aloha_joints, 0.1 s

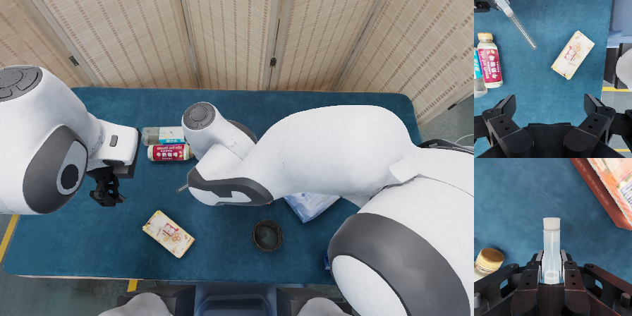R joints 1 22 34 -129 -26 146 65, 442 66 86, 4 -1 -100, -82 -57 -3, 19. L joints -1 -40 0 -154 0 112 44, 324 250 301, -3 0 -100, -100 0 3, 85. Camera 142 -19 868, 39 2 -92, 2 -100 -1
[-0.010, -0.692, 0.003, -2.688, 0.005, 1.960, 0.775, 1.00, 0.018, 0.385, 0.592, -2.252, -0.457, 2.554, 1.131, 0.23]

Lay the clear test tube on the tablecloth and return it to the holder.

[-0.010, -0.692, 0.003, -2.688, 0.005, 1.960, 0.775, 1.00, -0.013, 0.122, 0.660, -2.382, -0.374, 2.414, 1.102, 0.00]
